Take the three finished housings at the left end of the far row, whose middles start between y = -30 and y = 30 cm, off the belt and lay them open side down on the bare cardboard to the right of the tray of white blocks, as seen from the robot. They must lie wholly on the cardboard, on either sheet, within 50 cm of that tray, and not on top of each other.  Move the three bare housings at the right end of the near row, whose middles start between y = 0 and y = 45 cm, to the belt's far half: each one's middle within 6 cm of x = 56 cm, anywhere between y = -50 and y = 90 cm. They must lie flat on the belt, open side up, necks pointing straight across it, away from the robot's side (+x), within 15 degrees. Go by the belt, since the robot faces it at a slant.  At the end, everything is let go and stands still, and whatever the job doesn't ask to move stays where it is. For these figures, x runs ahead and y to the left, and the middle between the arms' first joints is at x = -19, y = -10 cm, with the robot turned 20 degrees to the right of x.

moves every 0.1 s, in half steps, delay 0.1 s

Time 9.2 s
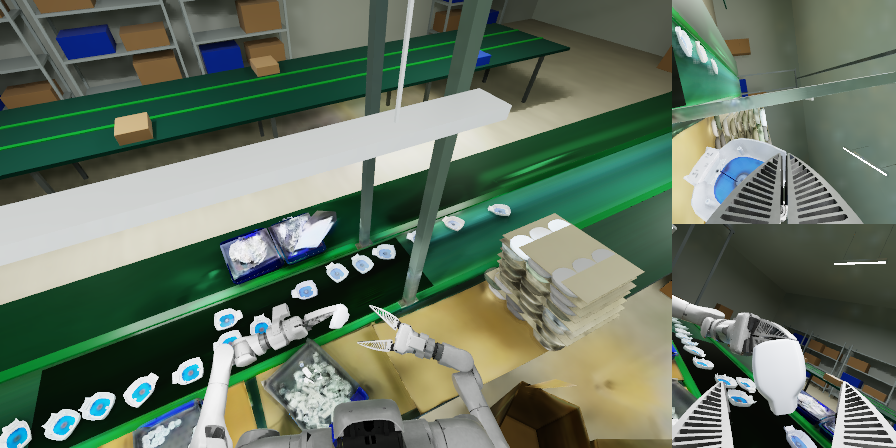C546 R516765385405490531532457584119e598773275 L492751393590478537484403481004e400754286

R496490504506494501500e522492526 L509492495495498491497e489486493
R496492502504492500500e528490527 L506492497495498491497e486484495
R496496504504492498500 L500490498493498491497
R496492504506492499500 L504492498493498491497
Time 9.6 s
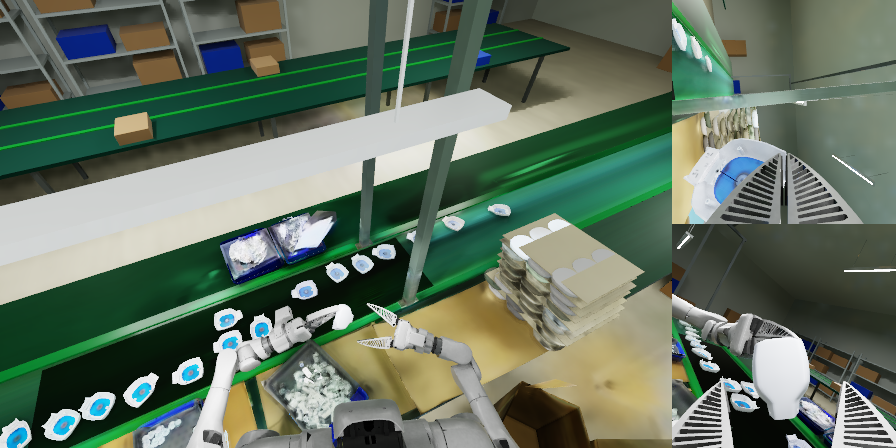C546 R515764385404489526528454584119e601772281 L494749391588474539478404485004e399753284

R496492502506492499500 L504496498495498491497
R496492504504494500500e521490528 L504494498495498489497
R496492504504494500500e526486527 L504490498495498489497e494494497
R498494504506494499500 L506492499495500491497e492490499
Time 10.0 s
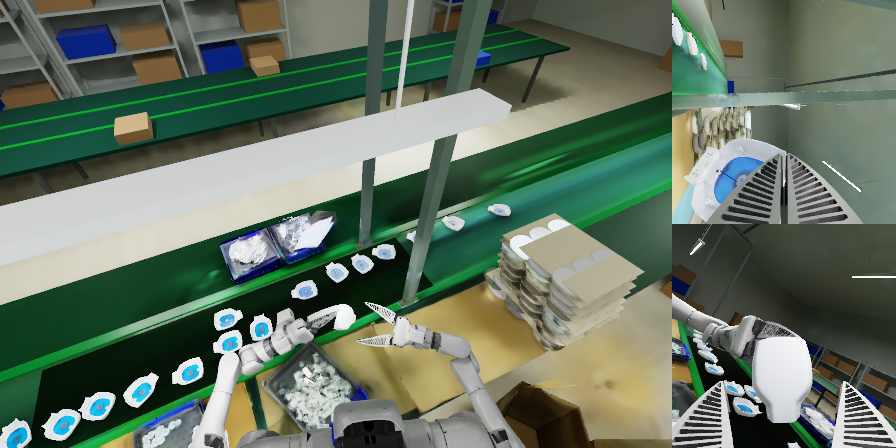C546 R513763386403488520523452584119e602771286 L496747391586469541471405489004e399753283

R500494502 L500496500
L498498502
L496498504
L496498504
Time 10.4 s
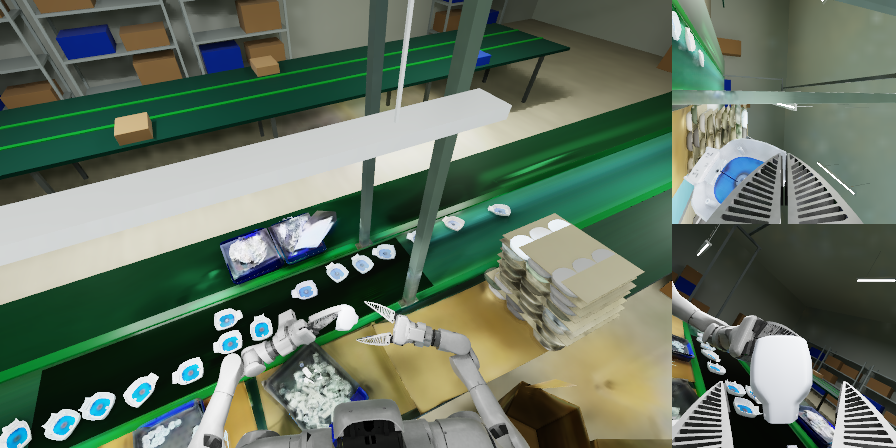C546 R514762386403488519522450584119e603771288 L496747390586469541470405490004e398753283

L498498504
L498496502
L498498502
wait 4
R478496502
R458492502502498498500
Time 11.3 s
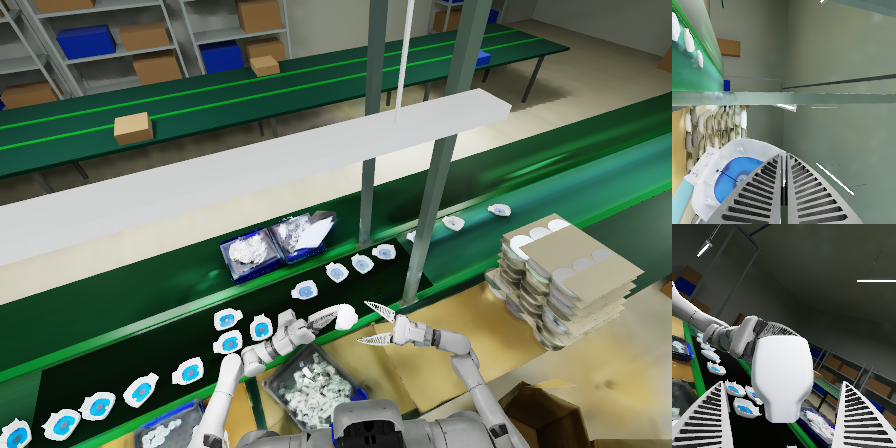C546 R512762386402488519522450584119e603771289 L496747391586468541470405490003e398753283

R451492505
R455492510
R467492509e497502508
R477494506e501500506
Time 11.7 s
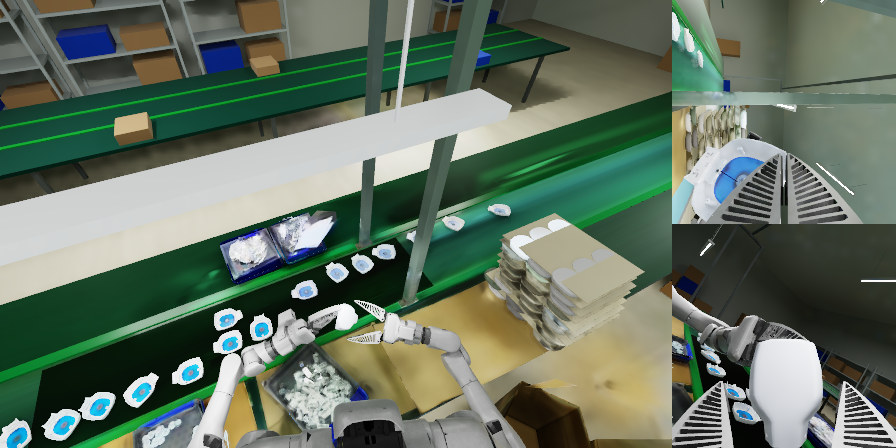C546 R503760387402488518521449584119e601772290 L496747391586468541470405490003e398752283

R489500505500502500460
R496500502500502500460 Le494492499
R498502500500500500469 Le494492499
R498502500498500500486
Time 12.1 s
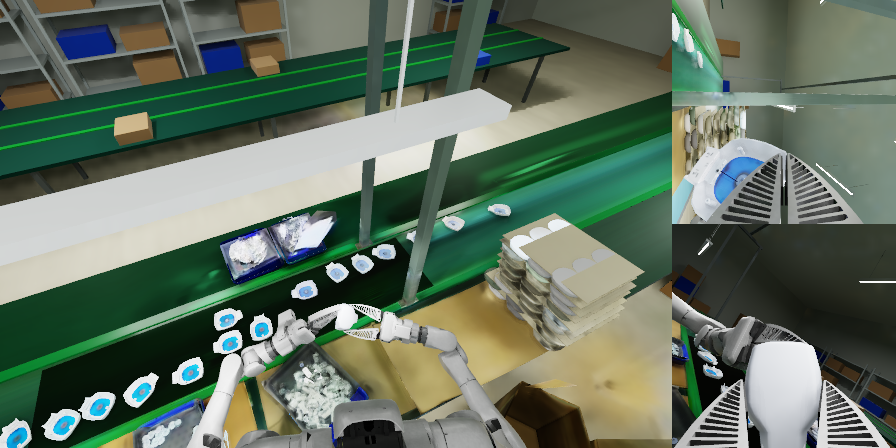C546 R502760387402488518522449583081e601772291 L495747391586468541470405490003e398752283

R498500500500500500487
R498500500500500500487
L500500500500500500522
L500500500500500500522
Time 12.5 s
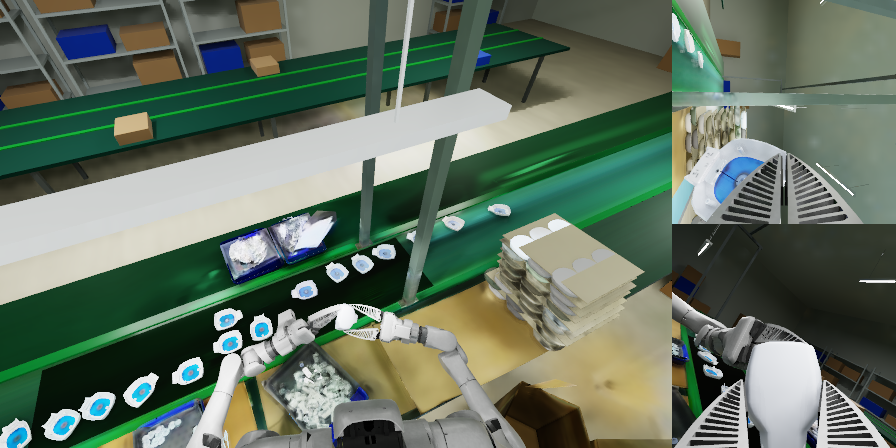C546 R502760387402488518522449584081e601772291 L495747391586468541470405490009e397752283

L480506500500500500516
L458512500
R526512497491504491490 L472528521507502513500
R553524495481510484490 L496538544516506526500
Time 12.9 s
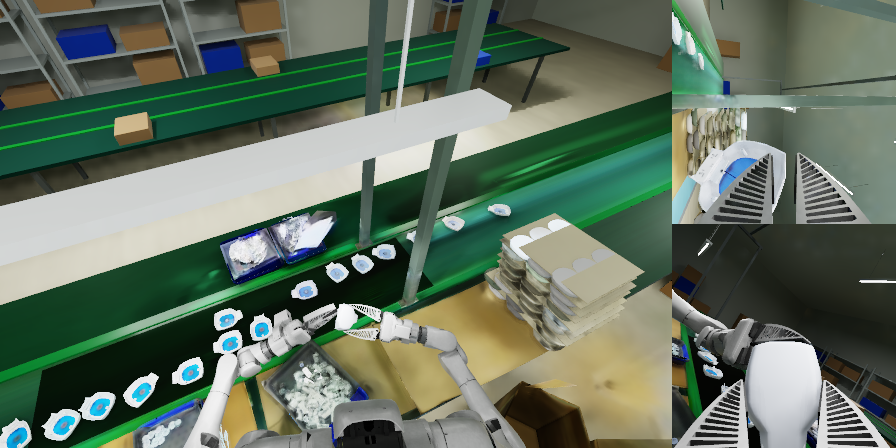C546 R503760387402490519521450584081e603770289 L491751392587471540474404489024e397750287

R565536496478512482490 L499532556519508528500e496468586
R561542492476510482490 L494526560521506528500e494460588
R561542496476510480490 L484528563523506530500
R559544496476510480490 L484530561521506528500
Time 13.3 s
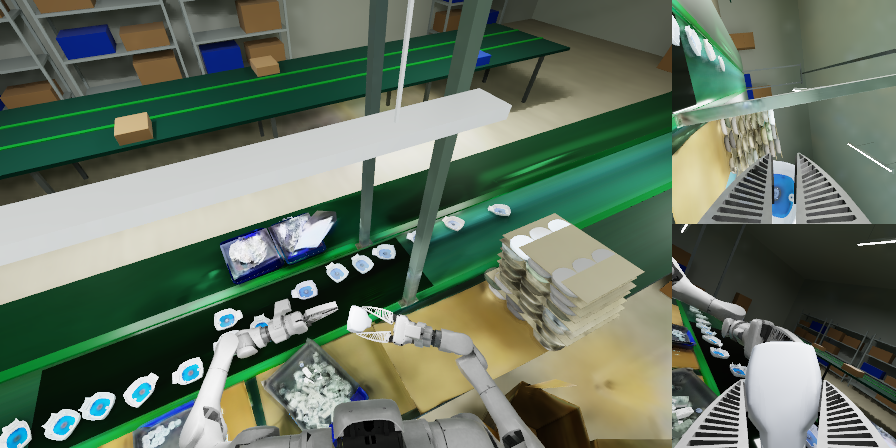C546 R516767387404507528523461589081e614763281 L491761402594487532494403476024e397744302

R558544498476512482490 L486528559519506528500
R558546498476512482490 L486530557521506528500
R556548499476510482490 L482528559522506526500
R556548503476510482490 L481530556522506526500
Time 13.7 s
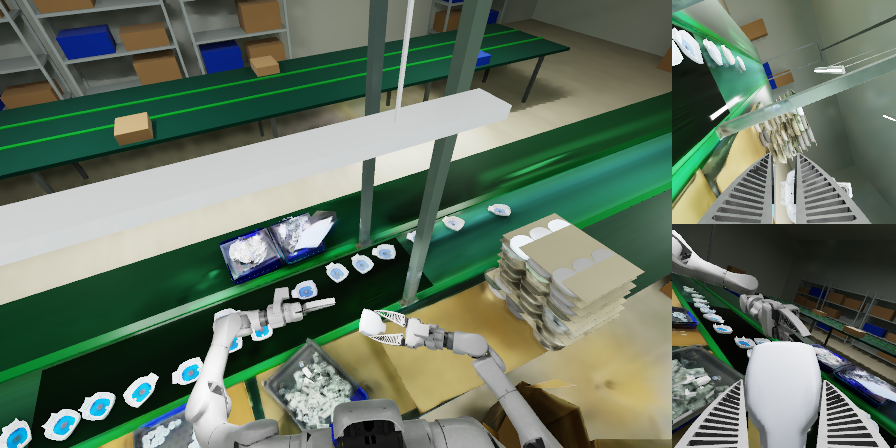C546 R528775388409524533526472592081e622755277 L488771412597503526513408464024e399737316

R554548503478510482490 L481530556521506528500
R554548503478510482490 L481530554521506528500
R552548505478512482490 L479530554521506528500
R552548507478512480490 L477534552521506528500
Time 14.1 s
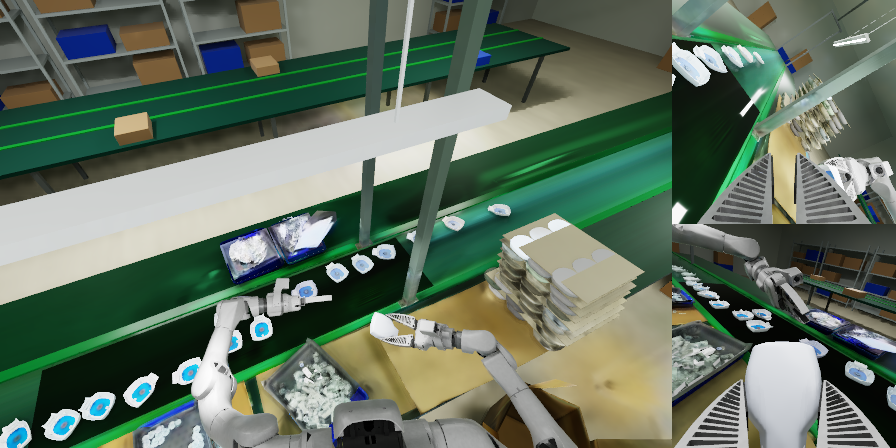C546 R540784389416541535531483594081e627749277 L484781422595521523530418450024e402730327

R550548507476512482490 L477534548522508526500
R549548509478510482490 L477536546522508526500
R547550513478510482490 L476536546519506528500
R549550517480512482490 L474538544519506528500e526466539
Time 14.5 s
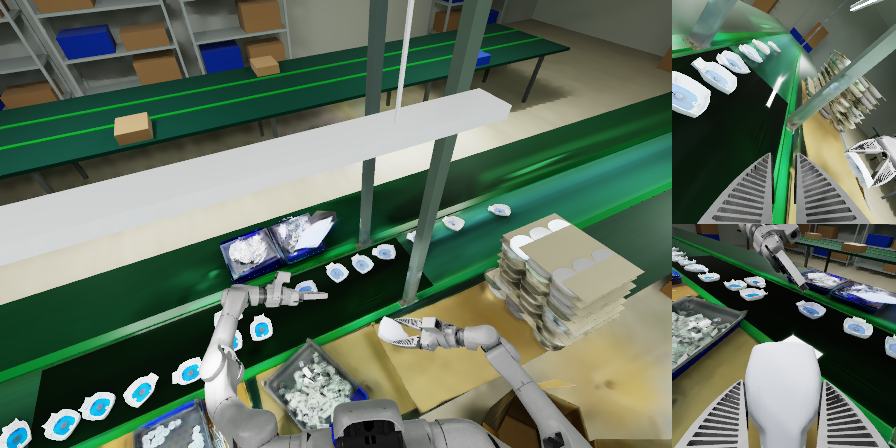C546 R549795391425557533536494593081e630743280 L478791431590538522543434438024e408724335

R541548516480512480490 L470540539519508528500e529468537
R535546515478512480490 L465532547521506528500
R527534515480512480490 L470536535521508528500
R523524516482512480490e501492554 L471538527519508528500
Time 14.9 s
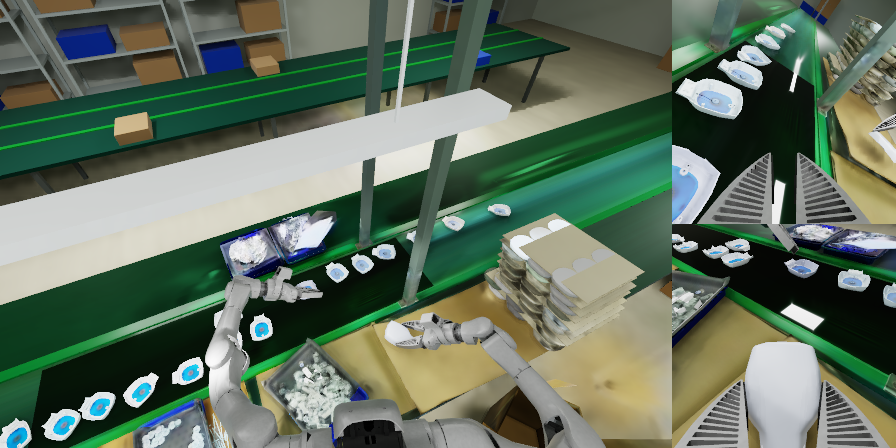C546 R556805393437572529544504590081e633739288 L472800438582553524551454427024e411719340

R511510511489506489490e493510535 L482522516510504517500
R508496519491506489490 L489512511512504517500
R507508511483510484490 L483520510516506526500
R508502517491506489490 L480524504517508530500
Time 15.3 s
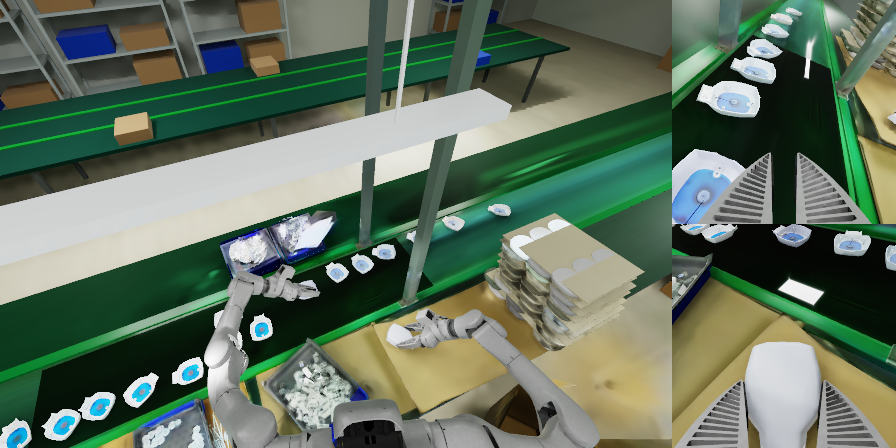C546 R558811391445581521550511586081e632739296 L468804442573562527554470421024e409719339

R508496523e487526513 L482522502517506532500
R503510510e482540494 L482520500517506532500
R492514501 L482520498517508530500
R498508502 L488512499508504517500
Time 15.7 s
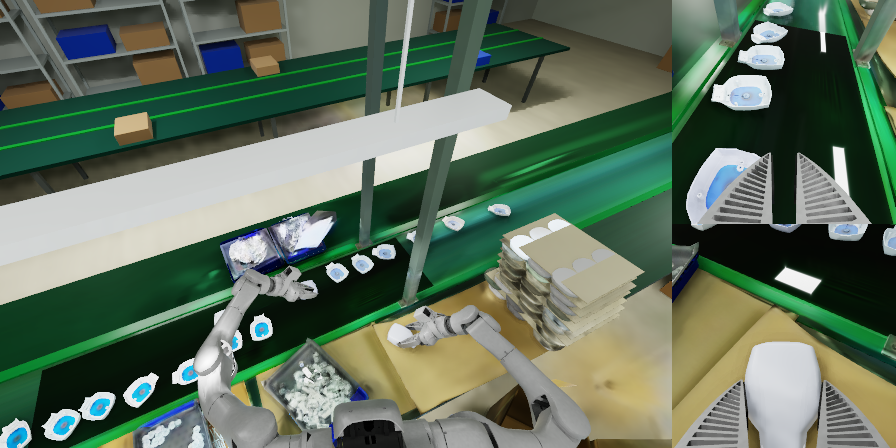C546 R558812394447582522550510586081e631741300 L466807443560573533554494416024e404718335

R502506504 L488512499507502515500
R502510502 L486514501510504519500
R502512502e489522493 L488512499510504519500
R502506504e488522495 L490510497505502511500
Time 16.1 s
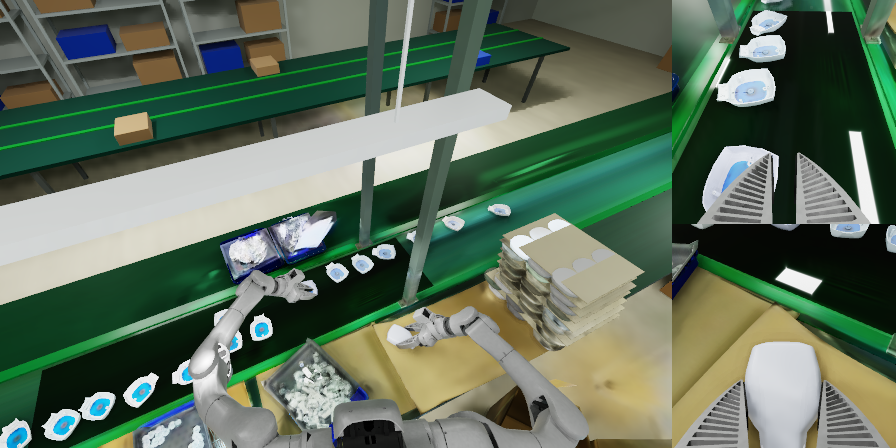C546 R559814394447582522550509586081e630742299 L464809444552577537552506415024e402718333

L490510497505502511500
L488512501508502517500
L488512499510502519500
L488510499507502515500
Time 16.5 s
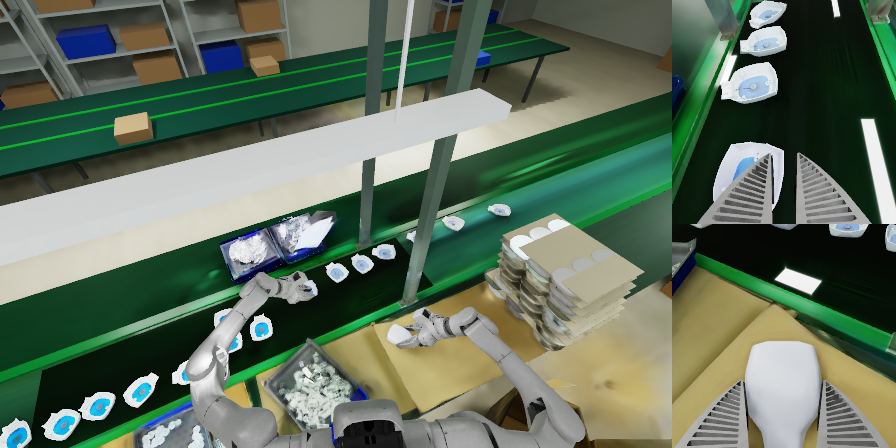C546 R558814394447582522551510586080e629745299 L463810444545579541549516414024e401718331

L490510497501502506500
L494504499
L496502500
L496502498
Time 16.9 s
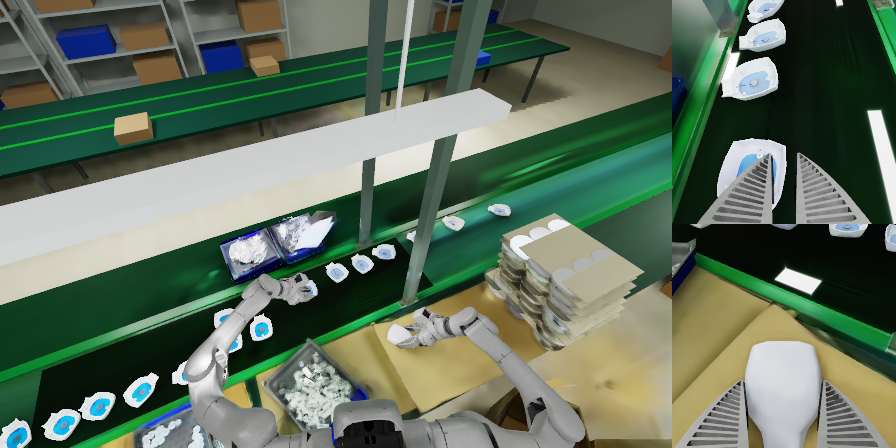C546 R559814394447582522551510586080e629745299 L462811444544580541548518414024e401718331

L496502498
hold
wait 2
R500500500500500500540 L504516504501500506500
R500498500500500500540 L505532509501500510500
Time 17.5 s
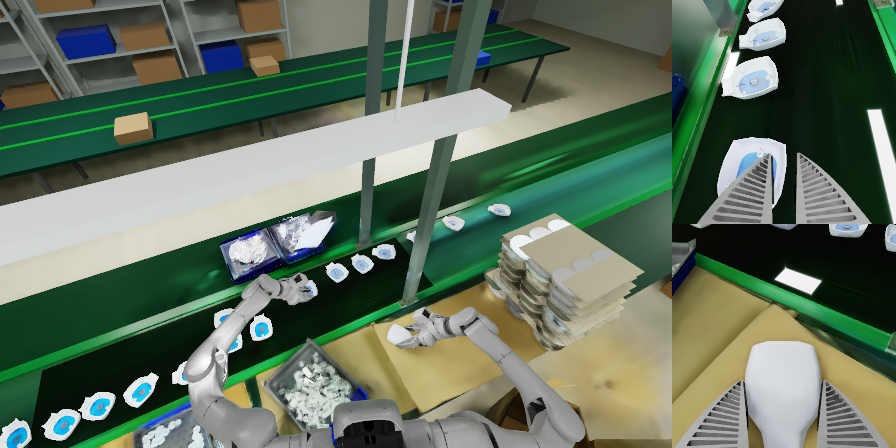C546 R559814394447582522551510586093e629745299 L461812444542581541547519414024e401718332

R500498498500500500528 L511534509
R500496500502500500506 L509528513
R502496500 L507524511
L507522507
